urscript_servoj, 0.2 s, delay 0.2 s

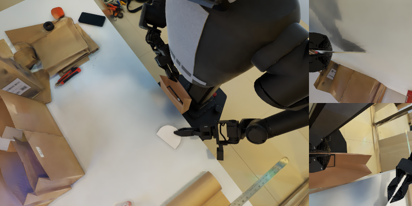R joints 55 -41 13 -124 20 0 48, 8 -74 29, -8 74 -67, 99 0 -12, 1. L joints 54 27 -2 -106 115 26 -17, 180 148 41, 75 -55 -36, 51 14 85, 3. Camera 340 194 875, -18 -26 -95, -82 58 0
servoj([0.9563, -0.7097, 0.2317, -2.1700, 0.3440, -0.0069, 0.8308]) # right
rq_move(251) # right
servoj([0.9452, 0.4796, -0.0375, -1.8576, 2.0114, 0.4465, -0.2929]) # left
rq_move(248) # left

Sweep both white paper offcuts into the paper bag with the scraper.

servoj([1.0379, -0.7568, 0.1398, -2.2327, 0.2891, -0.0100, 0.8439]) # right
rq_move(255) # right
servoj([0.9262, 0.4770, -0.0477, -1.8326, 2.0040, 0.4486, -0.3034]) # left
rq_move(182) # left
